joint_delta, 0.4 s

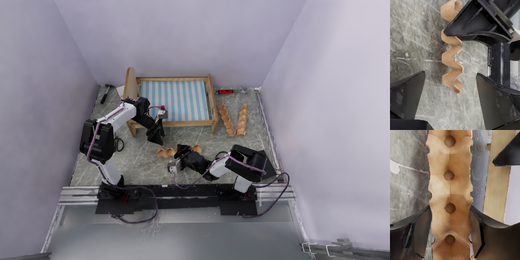R joints 65 95 20 51 9 -70, 215 12 59, 54 75 -38, 44 14 89, 51. L joints -16 102 76 -65 58 58, 250 98 131, -26 -81 -53, -88 -3 48, 76. Camera -193 -20 974, 51 -5 -86, 0 -100 6

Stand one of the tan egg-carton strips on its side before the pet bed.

R504496495548526505497 L500500500500501500500
